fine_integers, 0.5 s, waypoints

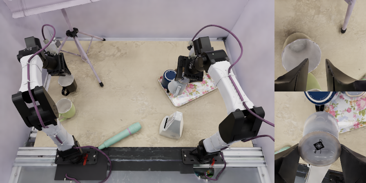R 323 -206 200, 37 23 -90, -1 -97 -25, 65. L 384 374 161, 45 -30 -84, -1 -94 34, 27. Camera -152 18 966, 47 -1 -88, 0 -100 0
32324,-20625,19988,-28446,788,-5486,6540,38420,37404,16115,27246,1013,6580,2716

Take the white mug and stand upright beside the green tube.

32932,-18026,22788,-24887,1604,-5474,2422,37394,28407,17115,24092,1798,5288,2798
